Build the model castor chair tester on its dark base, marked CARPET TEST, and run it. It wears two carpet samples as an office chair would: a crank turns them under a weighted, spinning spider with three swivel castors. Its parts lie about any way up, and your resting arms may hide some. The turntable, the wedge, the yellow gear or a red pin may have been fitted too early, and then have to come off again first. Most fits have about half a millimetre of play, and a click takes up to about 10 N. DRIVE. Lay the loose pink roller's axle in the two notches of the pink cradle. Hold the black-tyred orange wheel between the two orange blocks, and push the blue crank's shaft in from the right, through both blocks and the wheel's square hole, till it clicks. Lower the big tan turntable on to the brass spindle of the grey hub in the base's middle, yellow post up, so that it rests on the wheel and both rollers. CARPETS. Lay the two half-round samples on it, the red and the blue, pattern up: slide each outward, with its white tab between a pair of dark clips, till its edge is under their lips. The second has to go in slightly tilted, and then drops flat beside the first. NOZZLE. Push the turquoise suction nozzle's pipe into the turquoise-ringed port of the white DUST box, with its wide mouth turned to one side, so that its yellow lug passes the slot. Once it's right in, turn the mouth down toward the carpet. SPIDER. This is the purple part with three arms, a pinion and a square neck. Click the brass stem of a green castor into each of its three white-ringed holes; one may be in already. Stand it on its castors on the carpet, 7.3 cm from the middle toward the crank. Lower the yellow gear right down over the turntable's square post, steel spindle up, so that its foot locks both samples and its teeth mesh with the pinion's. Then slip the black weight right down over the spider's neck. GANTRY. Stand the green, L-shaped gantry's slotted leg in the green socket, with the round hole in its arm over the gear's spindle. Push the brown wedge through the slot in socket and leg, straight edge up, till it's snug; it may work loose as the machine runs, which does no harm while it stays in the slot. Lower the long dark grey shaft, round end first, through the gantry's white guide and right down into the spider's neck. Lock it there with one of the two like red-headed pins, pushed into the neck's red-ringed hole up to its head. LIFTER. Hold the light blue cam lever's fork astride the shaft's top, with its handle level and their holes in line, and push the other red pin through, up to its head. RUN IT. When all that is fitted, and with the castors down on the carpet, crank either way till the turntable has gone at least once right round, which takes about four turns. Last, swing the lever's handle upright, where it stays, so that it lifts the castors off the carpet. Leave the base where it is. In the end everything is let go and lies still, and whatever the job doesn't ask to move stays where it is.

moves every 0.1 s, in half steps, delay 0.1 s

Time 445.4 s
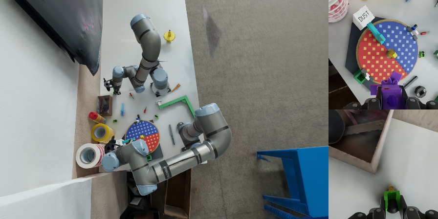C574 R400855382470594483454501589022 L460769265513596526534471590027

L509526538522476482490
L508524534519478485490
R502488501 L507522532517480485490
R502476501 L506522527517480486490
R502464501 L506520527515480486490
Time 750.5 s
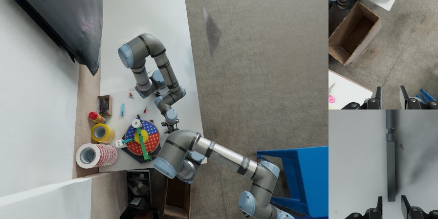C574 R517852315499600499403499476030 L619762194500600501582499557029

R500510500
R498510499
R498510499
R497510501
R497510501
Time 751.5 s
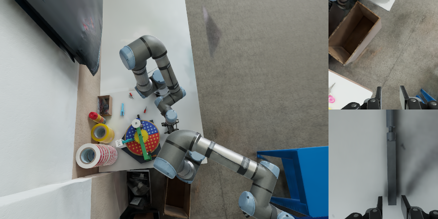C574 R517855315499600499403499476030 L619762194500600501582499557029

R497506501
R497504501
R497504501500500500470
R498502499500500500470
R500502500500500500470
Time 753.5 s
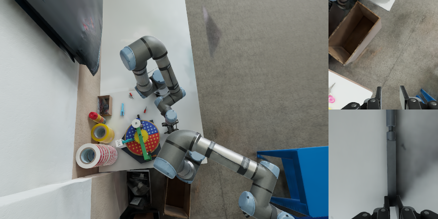C574 R517856315499600499403499476013 L619762194500600501582499557029

R492410504504498508490
R488386505507496517490
R474374509514490529490
R464366514518486541490
R458360514522482549490
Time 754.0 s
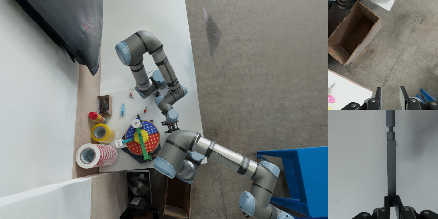C574 R515843316493600503404494474013 L619762194500600501582499557029

R452356512525480554490
R450350507526478556490
R449344503526476556490
R449340496526472556490
R448338492529470555490
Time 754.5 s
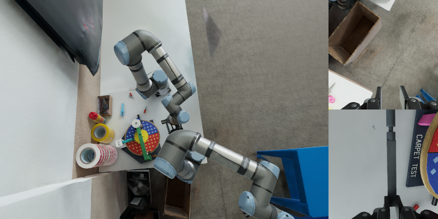C574 R508823317465593513412472462013 L619762194500600501582499557029

R447334488529468555490
R447334483529468553490
R446332479527466553490
R445334476528466551490
R443336474528464551490
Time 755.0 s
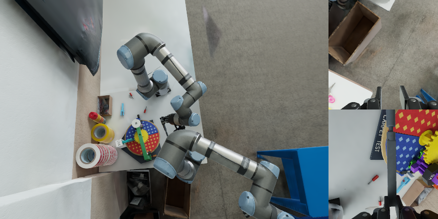C574 R500798316438576519430456444013 L619762194500600501582499557029

R444338472531464549490
R442342471531462549490
R443344469531462548490
R441350469532460546490
R439356468534460546490
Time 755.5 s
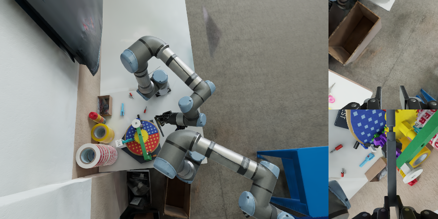C574 R492777312419557516451451427013 L619762194500600501582499557029

R436366469534460544490
R436372471534458544490
R435384473535458542490
R433392475537458541490
R431402478538458539490
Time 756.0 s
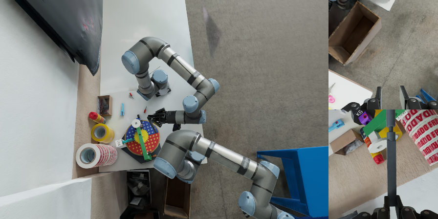C574 R481755307405532504482459411013 L619762194500600501582499557029

R429412480538458539490
R436430484535464534490
R443448488530468530490
R450460491526472525490
R456470494523476522490
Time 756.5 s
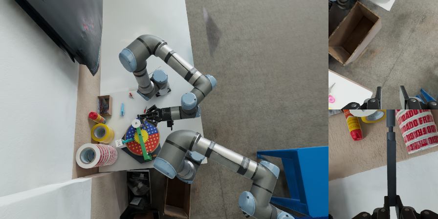C574 R471743305402514489507475403013 L619762194500600501582499557029

R470480497517482514490
R471486497515484513490
R473490500513486511490
R473492500513486511490
R473492500513486511490
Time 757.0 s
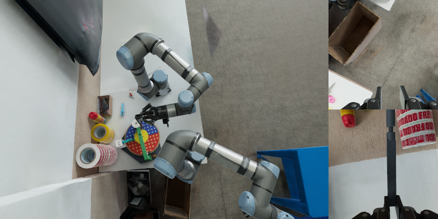C574 R466740304402507481518486403013 L619762194500600501582499557029

R475494500513486511490
R477494501512488510490
R481496500510490507490
R485500502508492507490
R487504500507494504490
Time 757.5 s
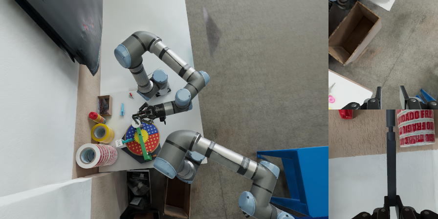C574 R462740304403503475525493403013 L619762194500600501582499557029

R491508501505494504490
R491508501503496503490
R494508500
R494508500501496503490
R496508501
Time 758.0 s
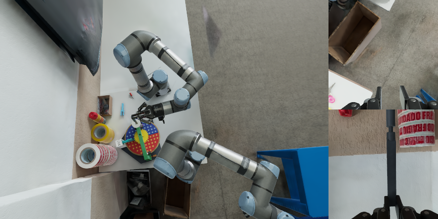C574 R461741304404502473527497404013 L619762194500600501582499557029

R496508501
R496508501502498501490
R496506501
R496506501
R496506501502498501490
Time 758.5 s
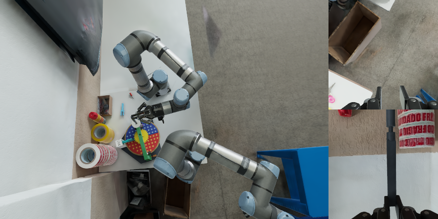C574 R460742304404501472528498404013 L619762194500600501582499557029

R496506501
R496506501502496501490
R496506501
R496506501
R496506501501498503490
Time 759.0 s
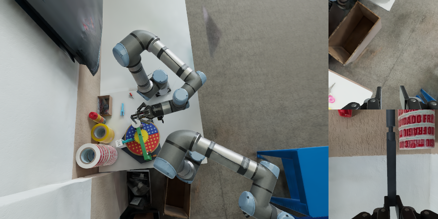C574 R459744304404501471529499404013 L619762194500600501582499557029

R498504499
hold
hold
hold
hold
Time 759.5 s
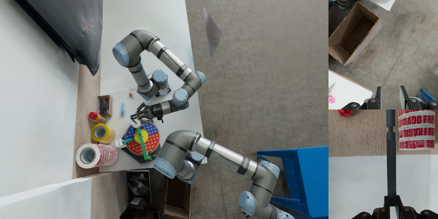C574 R459744304405500470530500405013 L619762194500600501582499557029

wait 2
R500502500
hold
R500506500
R502506501
R502508501
R502508501
R502508501
R502508501
R502508501
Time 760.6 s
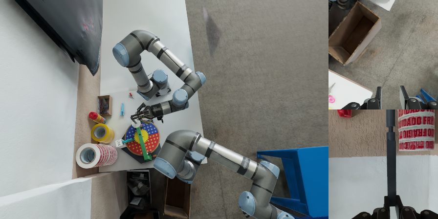C574 R459745304405500470530500405013 L619762194500600501582499557029

R502508501
R502508501
R502508501
R502506501
R502506501
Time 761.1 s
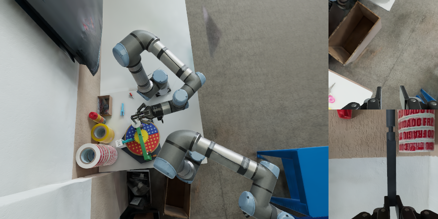C574 R459747304405500470530500405013 L619762194500600501582499557029

R502508501
R500508500
R500508500
R500508500
R500508500
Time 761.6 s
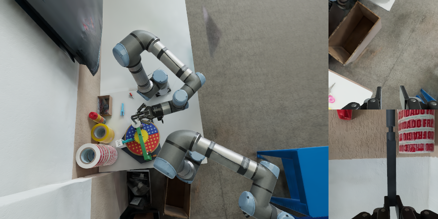C574 R459748304405500470530500405013 L619762194500600501582499557029

R500508500
R500508500
R500508500
R500510500
R500508500
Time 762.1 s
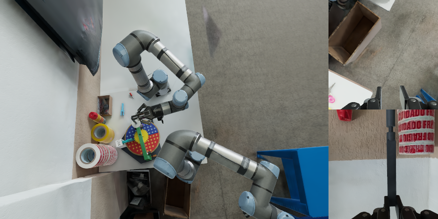C574 R459749304405500470530500405013 L619762194500600501582499557029

R500510500
R502508501
R502508501
R500508500
R500508500
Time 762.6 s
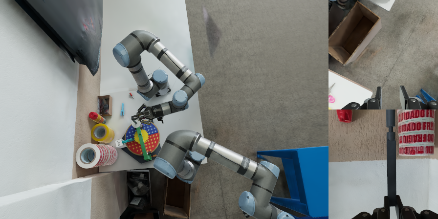C574 R459750304405500470530500405013 L619762194500600501582499557029

R500510500
R500510500
R500510500
R500508500
R500508500
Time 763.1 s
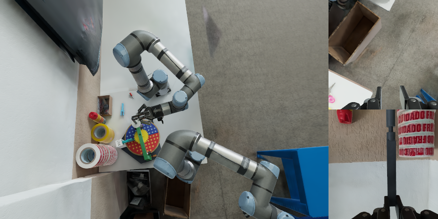C574 R459751304405500470530500405013 L619762194500600501582499557029

R500508500
R500508500
R500508500
R500508500
R502508501
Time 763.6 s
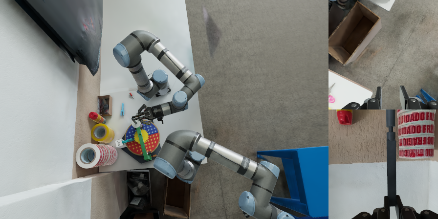C574 R459752304405500470530500405013 L619762194500600501582499557029

R502508501
R502510501
R500510500
R500510500
R500508500
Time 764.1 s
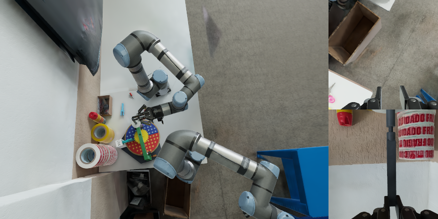C574 R459754304405500470530500405013 L619762194500600501582499557029

R500508500
R500508500
R500508500
R500508500
R500508500
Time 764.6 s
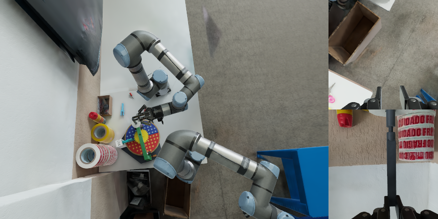C574 R459755304405500470530500405013 L619762194500600501582499557029

R500508500
R500510500
R500510500
R500510500
R500508500
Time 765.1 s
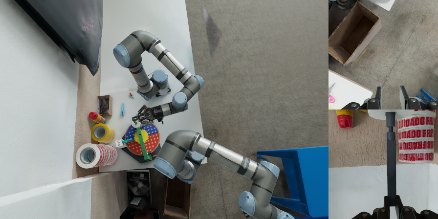C574 R459756304405500470530500405013 L619762194500600501582499557029

R502508501
R502508501
R500508500
R500508500
R500508500
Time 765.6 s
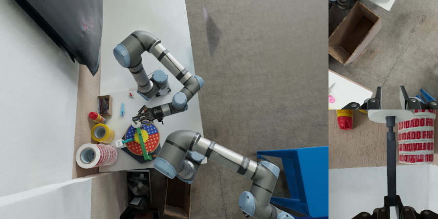C574 R459757304405500470530500405013 L619762194500600501582499557029

R500510500
R500510500
R500510500
R500508500
R500508500
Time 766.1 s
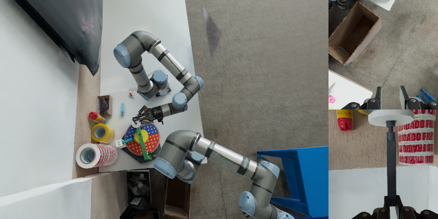C574 R459759304405500470530500405013 L619762194500600501582499557029

R500508500
R500508500
R500508500
R502508501
R502508501
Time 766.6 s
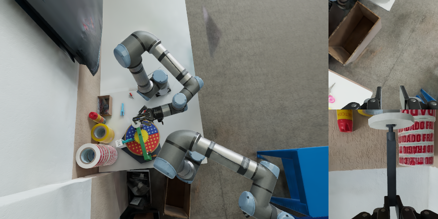C574 R459760304405500470530500405013 L619762194500600501582499557029

R502510501
R500510500
R500510500
R500508500
R500508500
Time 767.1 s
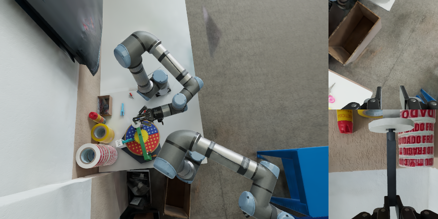C574 R459761304405500470530500405013 L619762194500600501582499557029

R500508500
R500506500
R500506500
R500508500
R500506500
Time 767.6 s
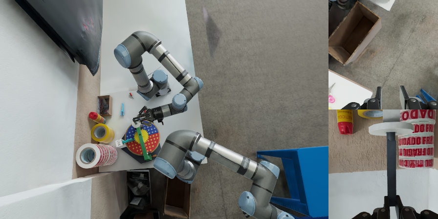C574 R459762304405500470530500405013 L619762194500600501582499557029

R500508500
R500508500
R500506500
R500508500
R502508501
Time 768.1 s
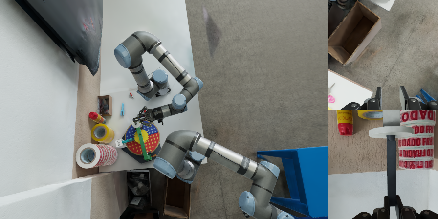C574 R459763304405500470530500405013 L619762194500600501582499557029

R502506501
R500506500
R500508500
R500506500
R500508500
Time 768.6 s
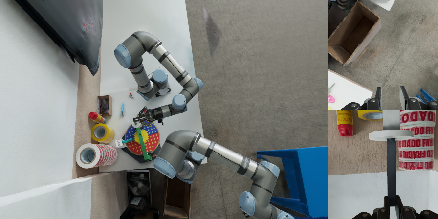C574 R459764304405500470530500405013 L619762194500600501582499557029

R500508500
R500506500
R500506500
R500506500
R500506500
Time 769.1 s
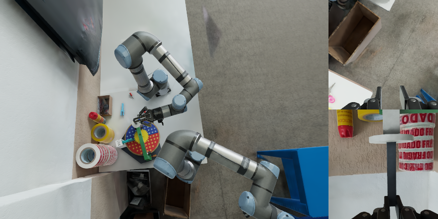C574 R459765304405500470530500405013 L619762194500600501582499557029

R500506500
R500508500
R500506500
R500506500
R500506500
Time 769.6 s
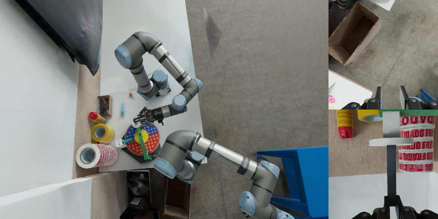C574 R459766304405500470530500405013 L619762194500600501582499557029

R500506500
R500506500
R500508500
R500508500
R500508500
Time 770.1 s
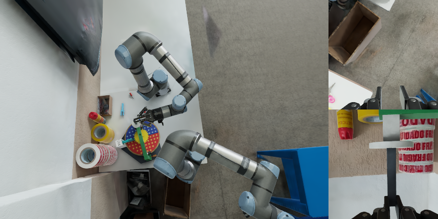C574 R459767304405500470530500405013 L619762194500600501582499557029

R499508502
R499508502
R500508500
R500508500
R500508500
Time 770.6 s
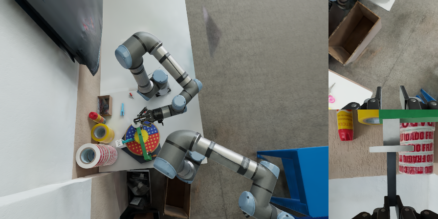C574 R459768304405500470530499405013 L619762194500600501582499557029

R500508500
R500508500
R500508500
R500508500
R500508500
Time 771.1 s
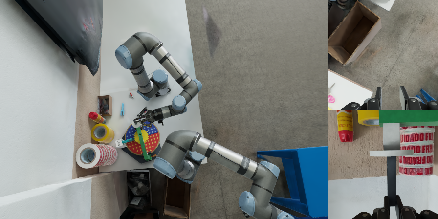C574 R459770304405500470530500405013 L619762194500600501582499557029

R500508500
R500508500
R500508500
R500508500
R500508500
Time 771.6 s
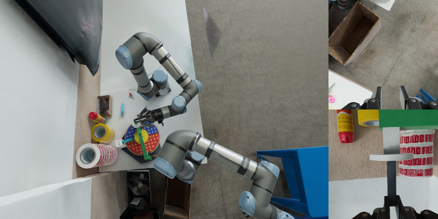C574 R459771304405500470530500405013 L619762194500600501582499557029

R500508500
R499508502
R499508502
R500508500
R500508500
